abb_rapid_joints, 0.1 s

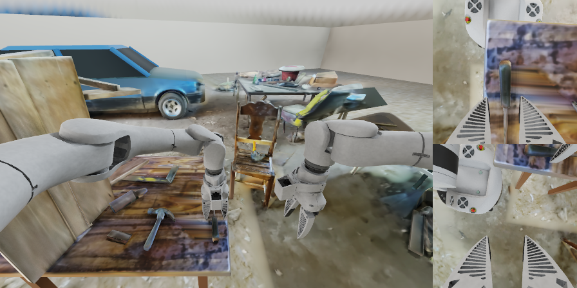R joints 37 -70 -97 -132 1 -52 78, 420 -236 146, 1 0 -100, 98 18 1, 71. L joints -33 18 106 -66 12 -34 -66, 522 26 47, 0 -1 -100, -7 100 -1, 63. Base. Camera 48 25 667, 87 0 -50, 0 -100 0
T_ROB_R: MoveAbsJ [36.7,-69.7,-97.3,-131.8,1.3,-51.8,78.2], vmax, fine, tool0;
T_ROB_R: g_MoveTo 70.9;
T_ROB_L: MoveAbsJ [-33.0,17.6,105.6,-66.1,12.3,-34.5,-66.2], vmax, fine, tool0;
T_ROB_L: g_MoveTo 62.8;
Set_base [0.0,0.0,0.0];

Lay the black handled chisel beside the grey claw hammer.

T_ROB_L: MoveAbsJ [-34.8,15.9,111.1,-64.4,10.5,-34.9,-62.2], vmax, fine, tool0;
T_ROB_L: g_MoveTo 65.0;
